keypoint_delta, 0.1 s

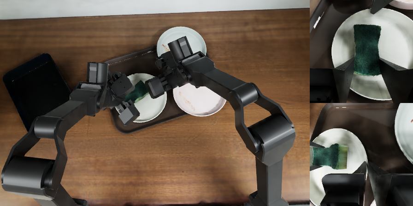R 5 763 368, -48 84 23, 77 29 56, 1. L -110 764 314, 42 83 37, 58 7 -81, 39. Camera 791, -2 93 36, 100 2 0

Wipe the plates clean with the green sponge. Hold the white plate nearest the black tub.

R500500500503501502496499497 L515503477494500504507503488
